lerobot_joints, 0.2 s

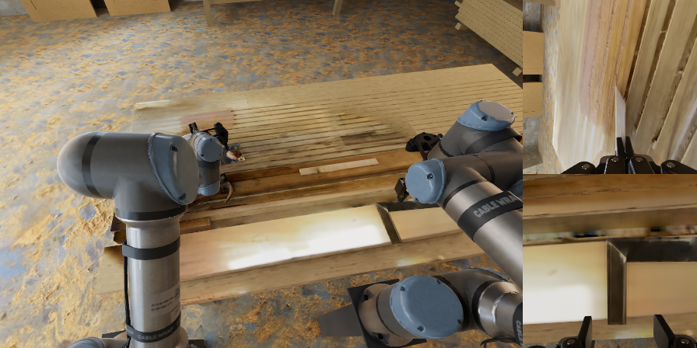R joints -91 -62 -134 -75 90 2, 270 -487 169, -3 0 -100, -6 -100 0, 56. L joints -103 -137 -102 19 116 70, 737 162 55, 77 27 -58, -54 -19 -82, 3. Camera 1 -2 803, 55 -9 -83, -16 -99 -1
{"right_j1.pos": -90.8, "right_j2.pos": -62.2, "right_j3.pos": -134.4, "right_j4.pos": -75.0, "right_j5.pos": 90.1, "right_j6.pos": 2.4, "right_grip.pos": 64, "left_j1.pos": -103.2, "left_j2.pos": -136.7, "left_j3.pos": -102.1, "left_j4.pos": 18.8, "left_j5.pos": 116.5, "left_j6.pos": 69.5, "left_grip.pos": 3}

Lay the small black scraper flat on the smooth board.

{"right_j1.pos": -90.8, "right_j2.pos": -62.2, "right_j3.pos": -134.4, "right_j4.pos": -75.0, "right_j5.pos": 90.1, "right_j6.pos": 2.4, "right_grip.pos": 63, "left_j1.pos": -103.2, "left_j2.pos": -137.8, "left_j3.pos": -102.1, "left_j4.pos": 19.9, "left_j5.pos": 116.4, "left_j6.pos": 69.6, "left_grip.pos": 50}
